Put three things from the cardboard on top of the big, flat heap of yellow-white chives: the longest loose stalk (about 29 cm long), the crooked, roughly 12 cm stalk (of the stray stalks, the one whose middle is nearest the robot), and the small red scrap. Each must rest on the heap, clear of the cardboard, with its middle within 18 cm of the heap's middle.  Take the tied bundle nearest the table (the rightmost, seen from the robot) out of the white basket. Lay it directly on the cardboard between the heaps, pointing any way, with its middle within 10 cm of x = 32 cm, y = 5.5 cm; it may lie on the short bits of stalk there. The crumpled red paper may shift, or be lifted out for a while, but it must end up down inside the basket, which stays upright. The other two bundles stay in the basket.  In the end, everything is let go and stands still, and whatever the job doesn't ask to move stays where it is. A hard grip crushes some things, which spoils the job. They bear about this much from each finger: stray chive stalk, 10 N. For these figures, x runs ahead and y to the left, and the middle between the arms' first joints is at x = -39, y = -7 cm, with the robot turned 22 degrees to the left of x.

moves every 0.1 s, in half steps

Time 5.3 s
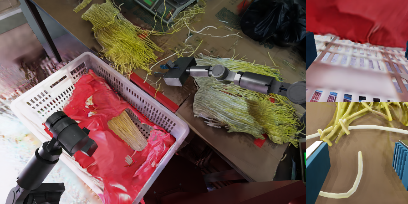C564 R530685381436566541554500584045e626606315 L455692287500600499588499452074e430651243

R496502501500500500473
R496502501500500500486
R496502501498500501495
R496502501
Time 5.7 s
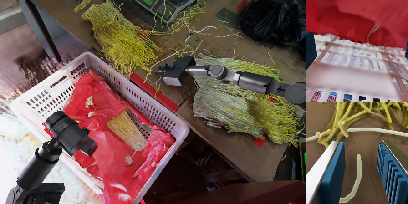C564 R530685382436565541554500584026e625607315 L455692287500600499588499452074e430651243

R494502502
R494502502
R494502499
R496502501
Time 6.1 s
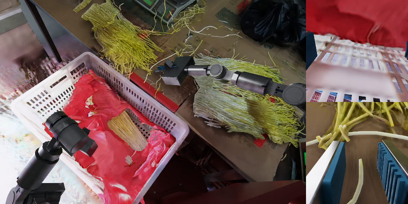C564 R529685382436565540554501584025e624608315 L455692287500600499588499452074e430651243

R497504500
R499506498
R500506500
R500504500
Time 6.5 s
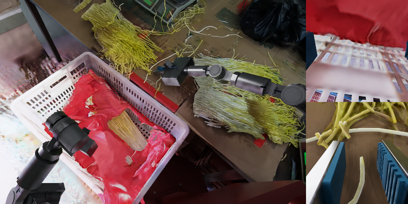C564 R528686382436566540554501584025e624609315 L455692287500600499588499452074e430651243

R500504500
R498506501
R497506500
R499504498
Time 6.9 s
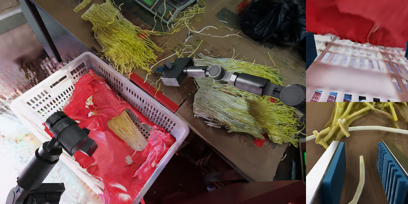C564 R528687382436566540554501584025e624610315 L455692287500600499588499452074e430651243

R500504500
R500504500
R499506498
R500504500
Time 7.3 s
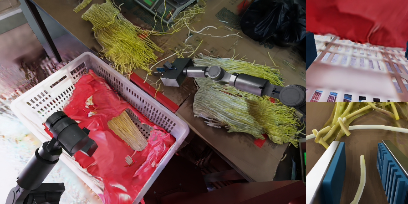C564 R528688382436565540554501584025e624611315 L455692287500600499588499452074e430651243

R500500500
R500500500
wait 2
R500500500500500500481
R500502500500500500481
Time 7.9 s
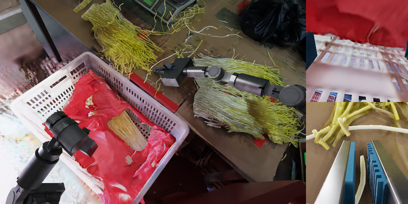C564 R528688382436565540554501584009e624611315 L455692287500600499588499452074e430651243

hold
hold
hold
hold
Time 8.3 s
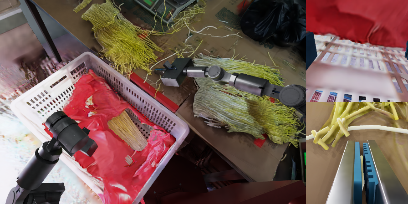C564 R528688382436565540554501584003e624611315 L455692287500600499588499452074e430651243

R500500500500500500511
R500500500500500500511
hold
hold
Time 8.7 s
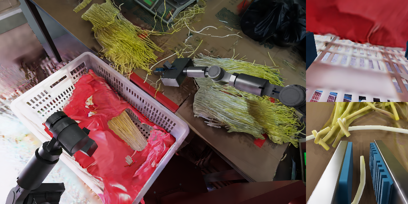C564 R528688382436565540554501584013e624611315 L455692287500600499588499452074e430651243

hold
hold
R500500500500500500492
R500500500500500500492
hold
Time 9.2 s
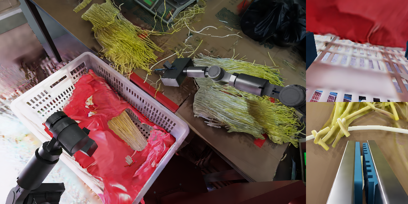C564 R528688382436565540554501584003e624611315 L455692287500600499588499452074e430651243

hold
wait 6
R500478500
R500456500
R515432503
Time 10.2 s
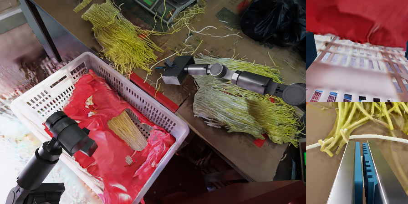C564 R528684382436565540554501584002e624608314 L455692287500600499588499452074e430651243

R531416503500496500500
R553410506500494500500
R569414506500494500500
R576416509501492502500
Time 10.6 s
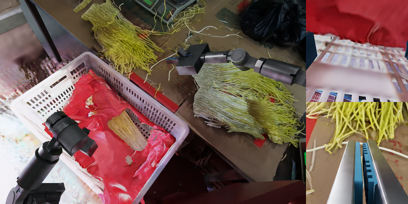C564 R541664382434566537550501587002e635592314 L455692287500600499588499452074e430651243

R580418510501492502500
R546454507
R510486503
hold
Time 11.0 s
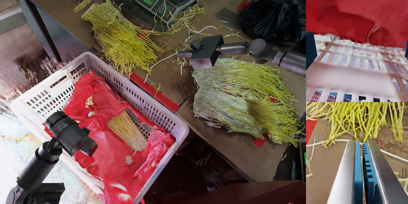C564 R549655384433565536548501588002e644585313 L455692287500600499588499452074e430651243

hold
hold
R511504504e507500502
R538516513500498497500e525506508
R573528524498496494500e545512515
